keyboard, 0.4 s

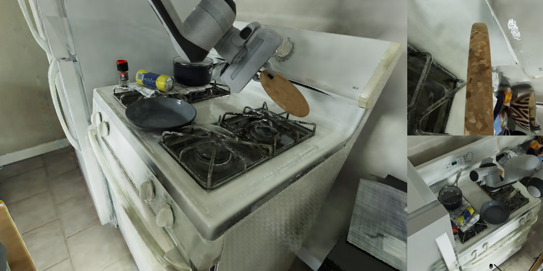R 201 170 614, 76 51 -39, 44 -86 -26, 11. Camera 323, 3 53 85, 100 -6 0

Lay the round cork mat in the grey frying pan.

> a2 r2 x11
